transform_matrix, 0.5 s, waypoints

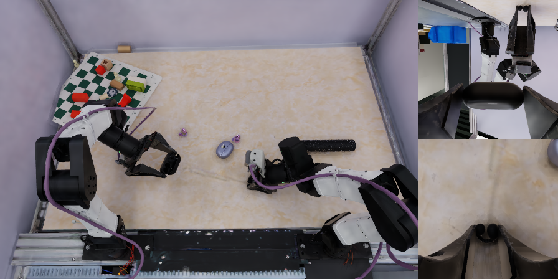R 189 -86 19, 11 82 -55, 99 -14 -1, 26. L 202 160 148, -31 -75 -59, 93 -36 -3, 69. Camera -156 10 960, 47 3 -88, 0 -100 -4
right matrix: 0.085 0.990 0.110 0.189 0.548 -0.139 0.825 -0.086 0.832 -0.010 -0.555 0.019; gripper: 0.026
left matrix: 0.189 0.933 -0.305 0.202 0.556 -0.358 -0.750 0.160 -0.809 -0.028 -0.587 0.148; gripper: 0.069

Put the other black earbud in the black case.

right matrix: 0.155 0.983 0.098 0.189 0.600 -0.172 0.781 -0.068 0.785 -0.062 -0.616 0.072; gripper: 0.020
left matrix: 0.275 0.863 -0.425 0.221 0.512 -0.505 -0.695 0.114 -0.814 -0.026 -0.580 0.127; gripper: 0.028
